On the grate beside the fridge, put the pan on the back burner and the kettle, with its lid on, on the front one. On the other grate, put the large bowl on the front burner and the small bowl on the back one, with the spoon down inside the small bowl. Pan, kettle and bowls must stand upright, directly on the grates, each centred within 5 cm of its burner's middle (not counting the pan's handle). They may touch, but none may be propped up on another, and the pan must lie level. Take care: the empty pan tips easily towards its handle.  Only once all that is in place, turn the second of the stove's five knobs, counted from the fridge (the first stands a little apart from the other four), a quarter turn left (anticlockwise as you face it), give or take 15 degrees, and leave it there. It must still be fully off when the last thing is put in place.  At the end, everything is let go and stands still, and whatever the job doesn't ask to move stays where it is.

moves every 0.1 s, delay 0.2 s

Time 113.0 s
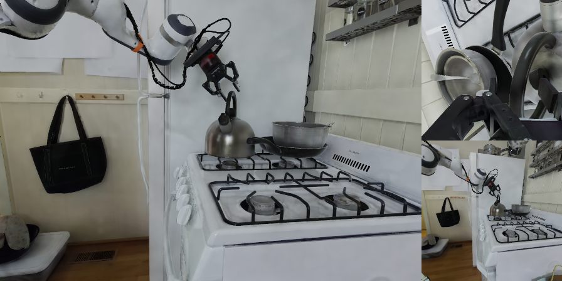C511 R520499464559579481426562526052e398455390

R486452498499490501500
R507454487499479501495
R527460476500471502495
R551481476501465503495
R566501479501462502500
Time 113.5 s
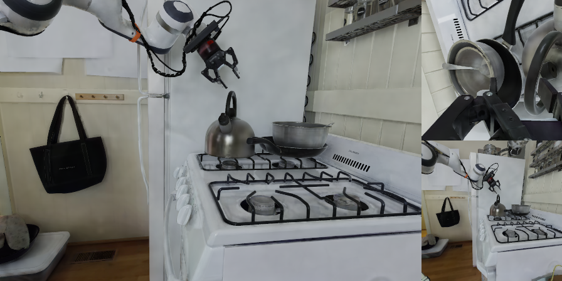C511 R521486464562577486424563516049e398454388

R572522488501461502500
R574536499501461501500
R564554507502466500500
R556566511502472499500
R539571512503480498500
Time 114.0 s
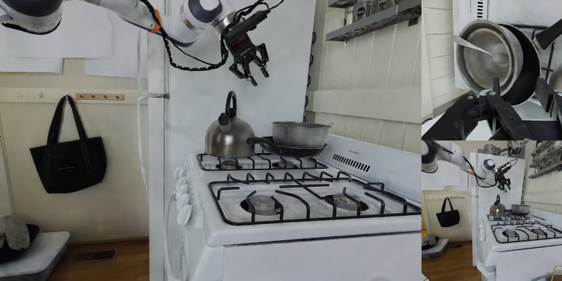C511 R543486454559580510422560484045e406455380

R525570513503485498500
R513554513503490499500
R504541511503493499500
R499520509503495499500
R496506507503496499500
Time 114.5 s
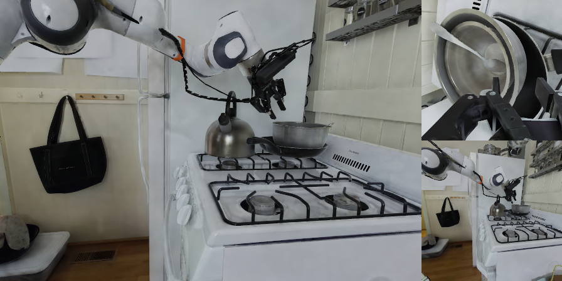C511 R560515454555580524428560464045e420466380

R495498506503497499500
R495495505504498500500
R494496505504498500500
R494496504503498500500
R494497503
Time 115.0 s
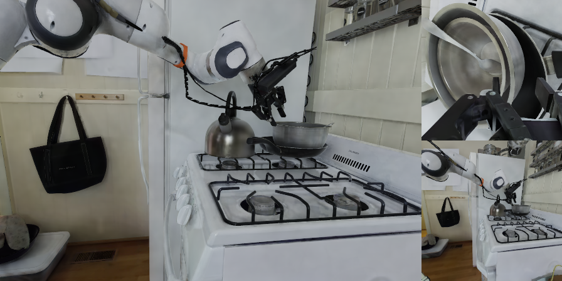C511 R560519455555580526429560463045e421468380

R494498501
R495498500
R496499498
R498499498
hold
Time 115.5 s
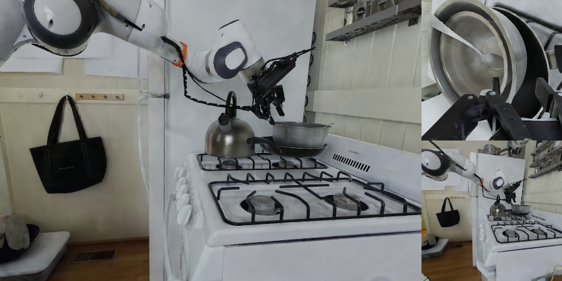C511 R559518456554579529430561463045e421467379

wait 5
R500501502
R498502503
R503510506
R509517509
R515523511
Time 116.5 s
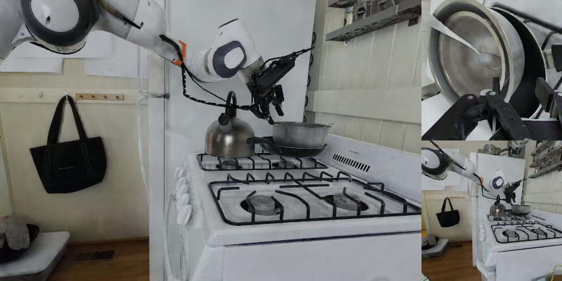C511 R559518456554579529430561463045e421467379

R520526513
R522524514
R523520514
R519512513
R515505511
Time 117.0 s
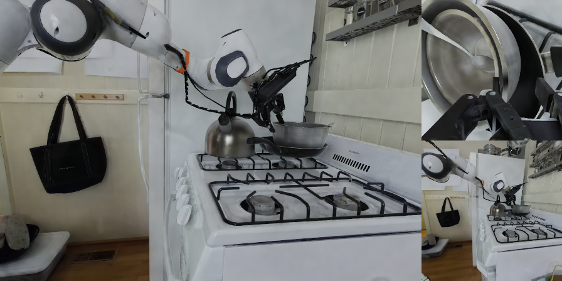C511 R561526457553580528429560463045e423471380

R511501509501500498460
R509499508500500498460
R508500508500500498460
R507501507500500498468
R506503506500500499478
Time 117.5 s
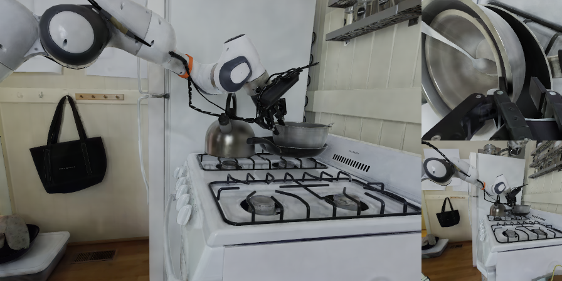C511 R563528458553580529429561463027e425475382

R504505505499500499487
R503501503499500499488e502507504
R502499503499501499489
R502498501499501499490
R502497500
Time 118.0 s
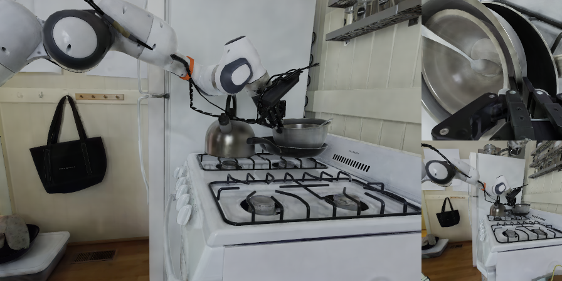C511 R564529460554579530430561463010e426476382

R502497499
R502496499
R502496499
R502496499
R502496498
R502496498
R501496498
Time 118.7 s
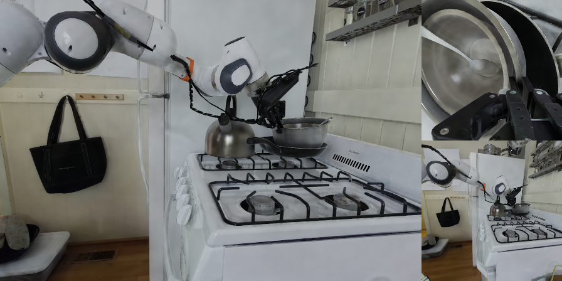C511 R564529461554579529431562463010e426477383

R501497498
R501497498
R501497498
R501497499
R500497499
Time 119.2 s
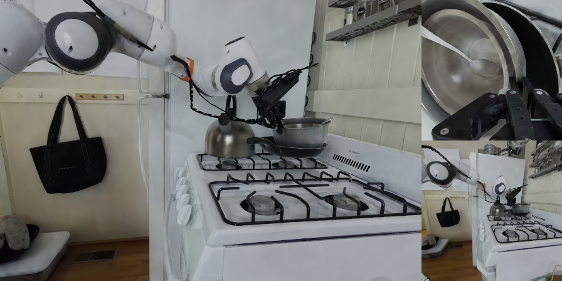C511 R565529460554579529430561463010e426477383

R500497500
R500497500
R500497500
R500497500
R500497500
R500497500
R500497500
R499487501
R499476502
R497457493
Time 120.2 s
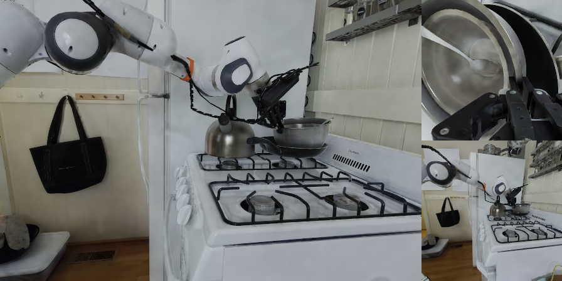C511 R565529460555579528430561463010e426477383

R495442485
R488439462
R482443442500500502490
R473464424500501503490
R462484414499501505490
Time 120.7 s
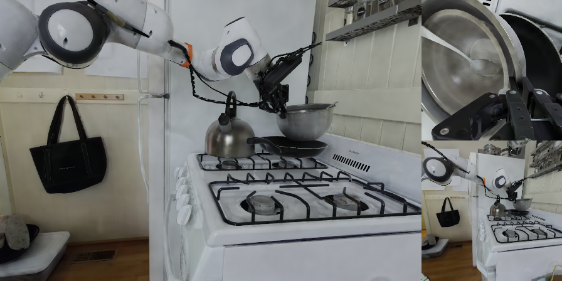C511 R566513455557578527431563465010e424472380

R452499412499500506490
R446506414500500505490
R442507416501500504490
R439506417501500503490
R433507421501500502490
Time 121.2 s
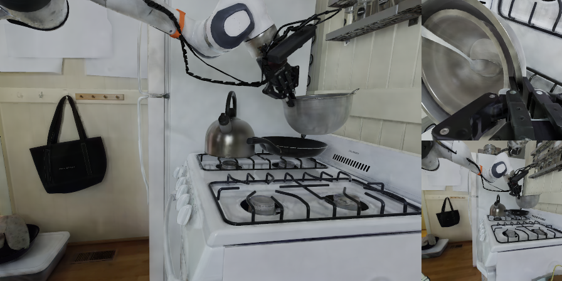C511 R560504423555581523426559468010e413455367

R428508425501500501490
R420510432501500500490
R413513436501500500490
R408515441
R404517444500500499490
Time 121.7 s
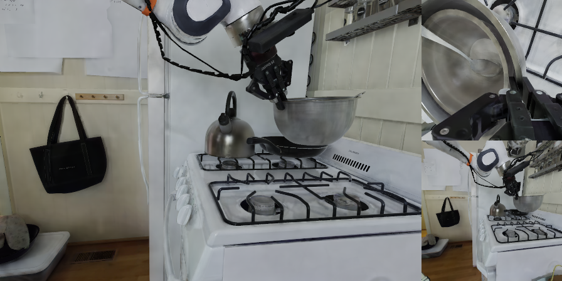C511 R545506396552583521423556470010e396442356

R412526453
R422535462
R442540477
R460542488
R476534496
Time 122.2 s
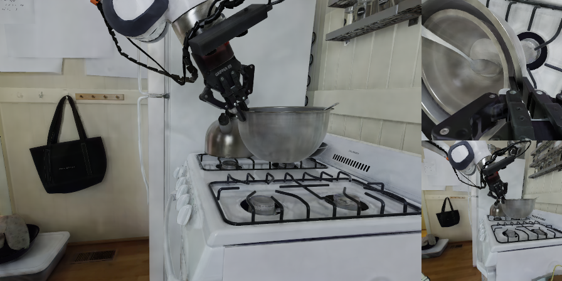C511 R518512376551584519421554470010e371436350

R486526500501500497490
R491517501502500497490
R494513501502499497490
R496512501501499497490
R496513501
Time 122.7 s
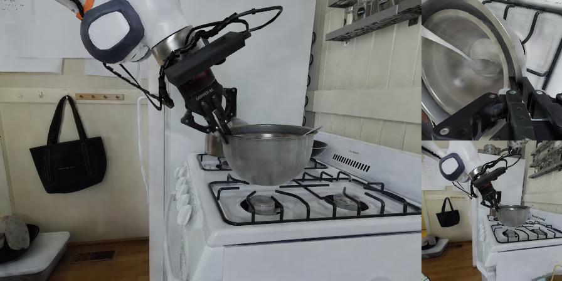C511 R509524373551584519421554471010e366436349

R497513501
R497513501
R497510501
R497507501
R496505501501499498520
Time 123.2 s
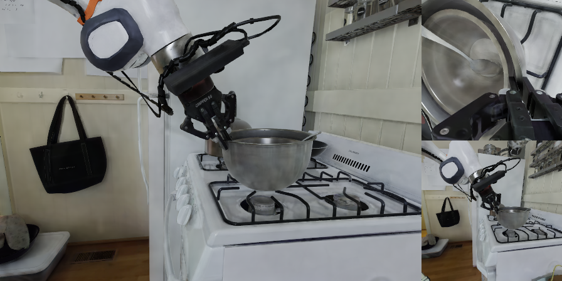C511 R509527373551584519421554471010e367436349

R496503500501499498520
R496503500501499498520
R491509500501499500511
R490512500
R490511500
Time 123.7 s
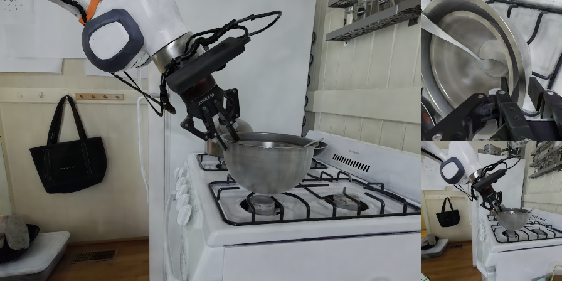C511 R511526373553582519423557471029e368436349

R492508500
R495503499
R497500499
R499498499
hold
